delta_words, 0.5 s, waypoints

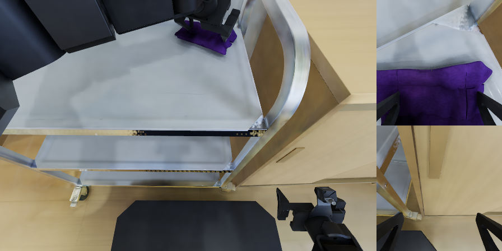R 307 501 79, 8 55 83, 99 -14 -1, 99. L 54 264 453, 21 90 39, 88 0 -47, 100. Base. Camera 289, 0 86 51, 100 0 0

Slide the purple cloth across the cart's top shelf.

R right 0 tipaway 0 close 1 L left 79 away 13 ccw 4 close 1 B500500497
